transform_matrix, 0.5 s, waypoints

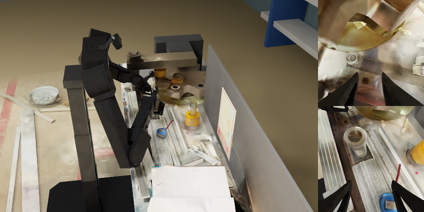R 279 62 148, 25 62 -75, 92 -38 0, 66. L 286 367 76, 60 16 -78, 25 -97 0, 39. Camera 68 -1545 1286, 12 82 -56, 99 -14 0
right matrix: 0.284 0.925 0.253 0.279 0.689 -0.380 0.617 0.062 0.667 -0.001 -0.745 0.148; gripper: 0.066
left matrix: 0.759 0.253 0.600 0.286 0.199 -0.968 0.156 0.367 0.620 0.001 -0.784 0.076; gripper: 0.039

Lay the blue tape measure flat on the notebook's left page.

right matrix: 0.299 0.914 0.275 0.286 0.674 -0.407 0.616 -0.013 0.675 0.001 -0.738 0.111; gripper: 0.084
left matrix: 0.722 0.417 0.552 0.308 0.336 -0.909 0.247 0.404 0.605 0.007 -0.796 0.041; gripper: 0.047
